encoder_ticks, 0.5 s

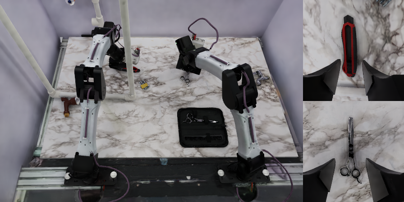R joints 24 133 105 -32 28 38, 514 -135 46, 59 -24 -77, -37 -93 1, 66. L joints -6 151 144 -74 27 99, 539 202 51, 10 -46 -88, -94 24 -23, 47. Camera -193 82 942, 50 -2 -86, -2 -100 1
2325,3559,3246,1682,2369,2475,66,1981,3764,3691,1210,2355,3174,47

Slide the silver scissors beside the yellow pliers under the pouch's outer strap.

2317,3586,3233,1739,2364,2461,41,1975,3768,3635,1285,2356,3182,48
